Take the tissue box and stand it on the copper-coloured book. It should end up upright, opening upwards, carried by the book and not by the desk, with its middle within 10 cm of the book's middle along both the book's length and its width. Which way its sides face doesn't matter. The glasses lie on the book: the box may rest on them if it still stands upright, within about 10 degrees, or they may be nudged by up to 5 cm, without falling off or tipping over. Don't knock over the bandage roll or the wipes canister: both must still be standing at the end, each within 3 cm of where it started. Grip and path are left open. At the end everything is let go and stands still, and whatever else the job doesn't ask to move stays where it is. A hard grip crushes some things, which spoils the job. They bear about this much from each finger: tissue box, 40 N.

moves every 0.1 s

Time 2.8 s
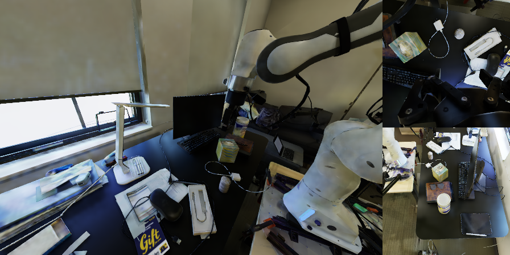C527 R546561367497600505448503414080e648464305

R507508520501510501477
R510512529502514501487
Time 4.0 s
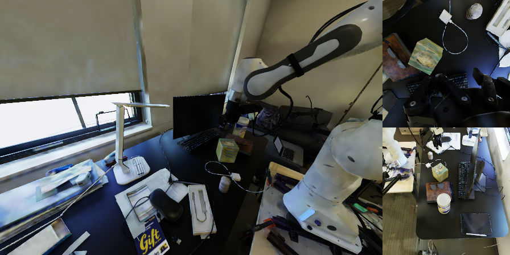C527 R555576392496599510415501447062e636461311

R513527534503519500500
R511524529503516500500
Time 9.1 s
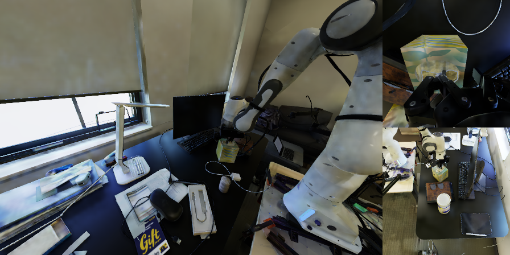C527 R564619419500599517400500502062e610469349

R500503502
R500502501501500500460
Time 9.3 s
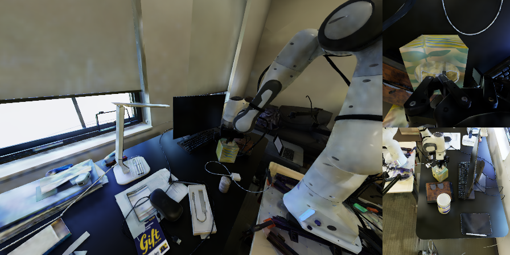C527 R564620419500599517400500502060e609469350

R500500501501500500460
R501500501501500500460
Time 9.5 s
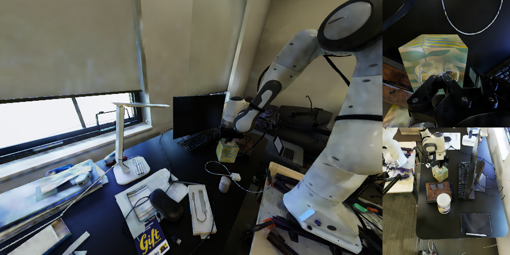C527 R564620419500599517400500502044e609470350

R501500501500500500460
R501500500500500500461
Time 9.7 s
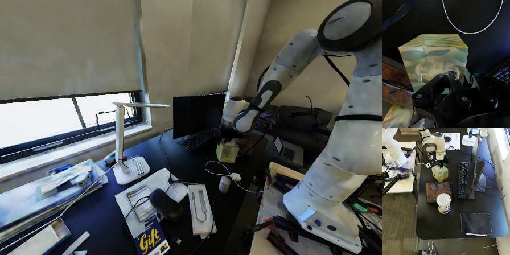C527 R564620419500599517400500502024e609470350

R501500500500500500471
R500500499500500500481
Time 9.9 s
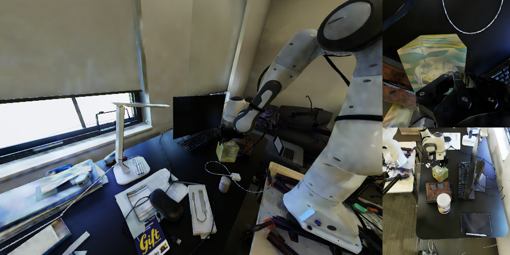C527 R564619420500598517400500502013e609470350

R501500499500500500488
R501500499500500500488
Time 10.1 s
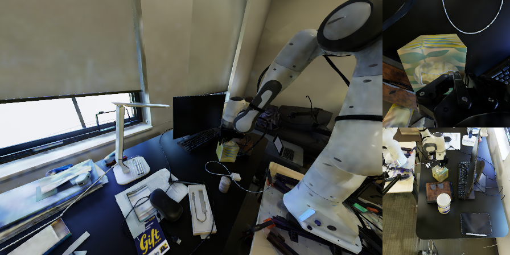C527 R564620419500598517400500502013e609470350

R501500499500500500488
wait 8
R500494499
R500489499
R500475499
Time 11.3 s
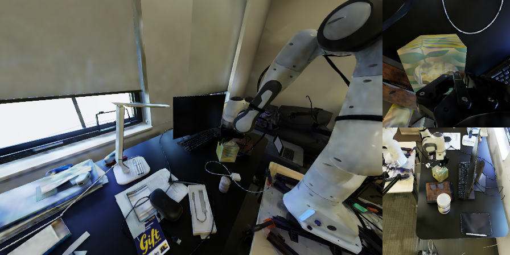C527 R564619420500598518400500502013e609469349

R500461499
R501440498
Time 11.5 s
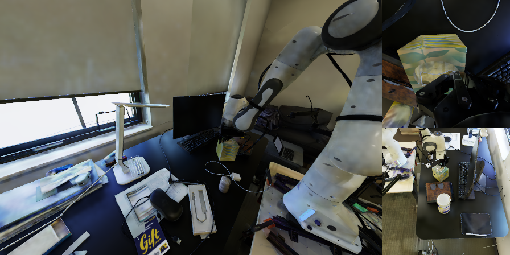C527 R563617420500598518400499502013e610469348

R502425496
R507426496
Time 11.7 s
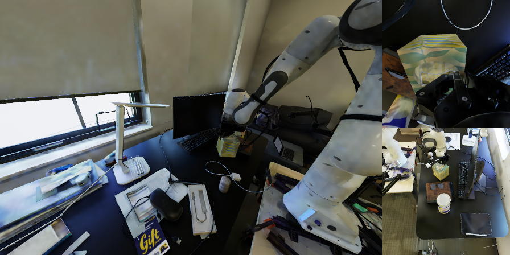C527 R563609421500598518400499503013e613466343

R511433497
R514453498
